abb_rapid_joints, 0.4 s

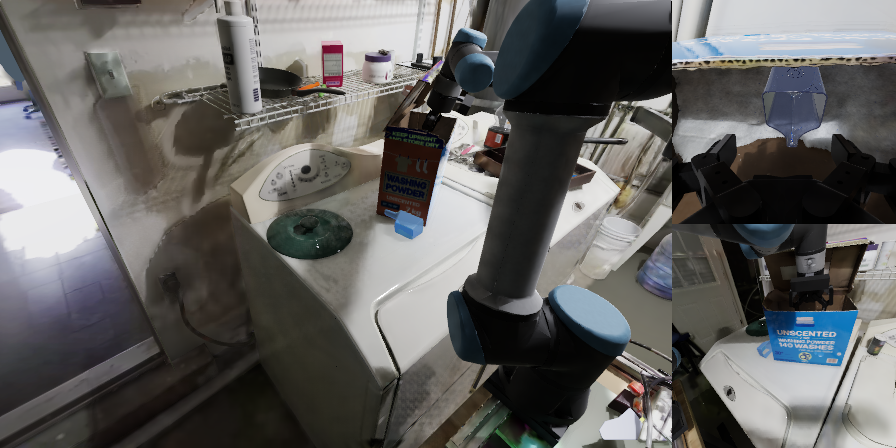R joints -222 -78 91 -111 -77 111, 574 -266 203, 25 7 -96, -45 89 -5, 84. Camera -19 537 558, 64 -51 -57, -61 -79 2
MoveAbsJ [-222.3,-77.9,90.9,-110.9,-77.0,111.3], vmax, fine, tool0;
g_MoveTo 84.5;

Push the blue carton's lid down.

MoveAbsJ [-222.4,-79.6,89.7,-109.6,-77.2,111.7], vmax, fine, tool0;
